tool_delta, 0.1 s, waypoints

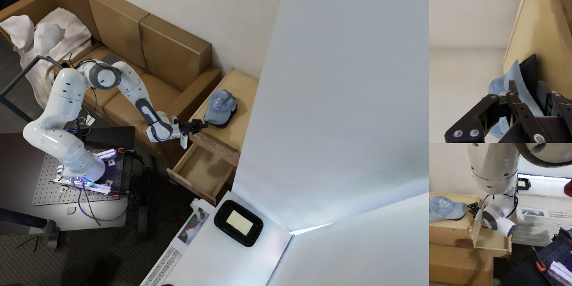R -45 1203 739, 94 15 32, -14 99 -4, 30. Camera 1258, 0 89 45, 100 0 0

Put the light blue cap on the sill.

R504499503500502499499
